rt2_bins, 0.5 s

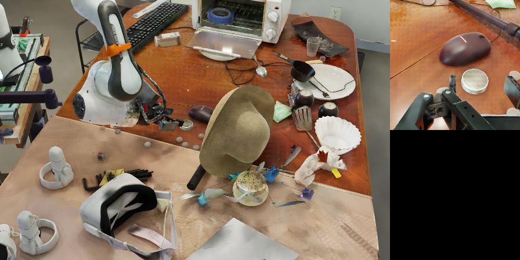R 572 -210 52, 76 42 -49, 48 -88 -1, 64. Camera 560 -1400 1009, 5 76 -65, 100 -6 0

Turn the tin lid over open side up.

0 140 135 117 127 128 129 69
